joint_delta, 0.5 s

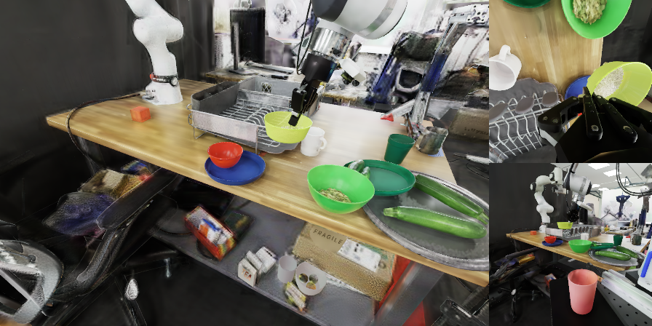R joints 3 31 3 -104 25 137 -40, 659 124 172, 5 32 -95, -46 85 26, 4. Camera 191 520 412, 75 -40 -53, -45 -89 3

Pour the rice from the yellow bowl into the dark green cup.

R524374405424360481670496
